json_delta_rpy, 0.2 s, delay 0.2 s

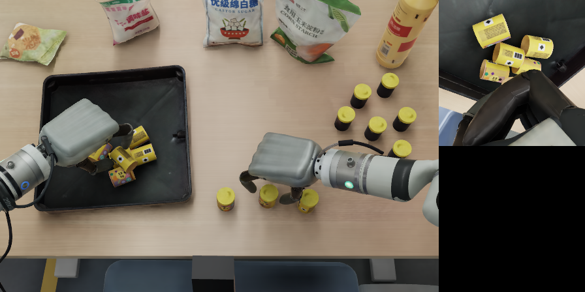R 267 -72 46, -38 20 -90, 34 94 7, 43, tips -21 91 126, -35 126 145, -32 75 86, -48 77 74, -62 75 62. L 322 187 88, -4 -38 -92, 72 -65 24, 27, tips 2 94 119, 20 121 143, 21 76 82, 37 80 72, 54 79 61. Camera 6 -17 867, 39 3 -92, 2 -100 -3

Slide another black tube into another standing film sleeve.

{"right": {"position": {"x": 18.8, "y": -18.0, "z": 4.5}, "rotation": {"roll": 0.1, "pitch": 0.3, "yaw": -3.0}, "grip": 0.49}, "left": {"position": {"x": 0.6, "y": -24.3, "z": -0.2}, "rotation": {"roll": 3.1, "pitch": -2.4, "yaw": -5.2}, "grip": 0.24}}
